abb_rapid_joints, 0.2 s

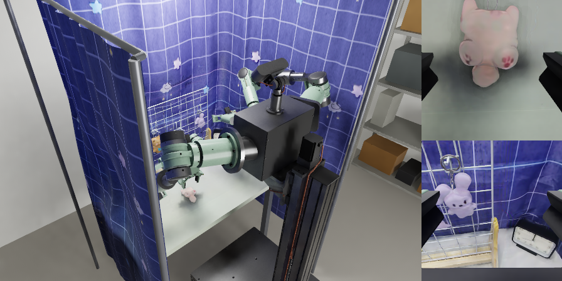R joints -13 88 139 123 23 -129 -19, 478 -194 374, 93 -17 -33, -18 -98 1, 75. L joints 42 90 -22 -95 -38 98 -86, 370 110 93, 15 -1 -99, -9 -100 -1, 74. Camera -684 852 1265, 63 -53 -56, -65 -76 0
T_ROB_R: MoveAbsJ [-13.1,88.2,139.4,123.1,23.0,-128.8,-18.8], vmax, fine, tool0;
T_ROB_R: g_MoveTo 75.0;
T_ROB_L: MoveAbsJ [42.0,89.6,-22.3,-94.5,-37.9,98.1,-85.5], vmax, fine, tool0;
T_ROB_L: g_MoveTo 74.1;

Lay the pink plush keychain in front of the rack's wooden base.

T_ROB_R: g_MoveTo 75.4;
T_ROB_L: MoveAbsJ [42.3,89.4,-22.5,-94.8,-37.9,97.9,-85.4], vmax, fine, tool0;
T_ROB_L: g_MoveTo 75.4;
